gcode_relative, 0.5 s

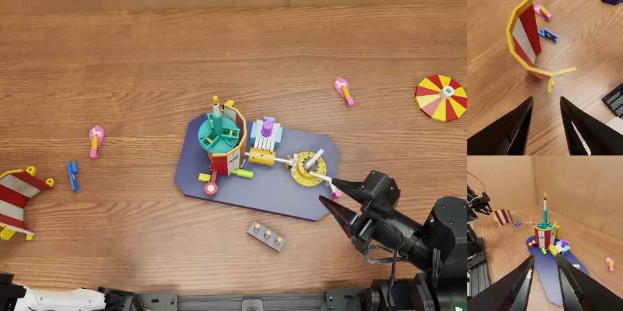R 183 -127 254, 62 72 -30, 76 -65 -1, 33. L 141 521 126, 43 -28 -86, -60 -80 -4, 40. Camera 30 36 886, 33 -1 -94, -2 -100 0

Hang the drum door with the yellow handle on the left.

T1 G91 G1 X0.0 Y0.0 Z0.0 A0.0 B0.0 C0.0 S33.7
T2 G91 G1 X5.1 Y-1.2 Z-14.3 A0.4 B-0.2 C-0.1 S41.5
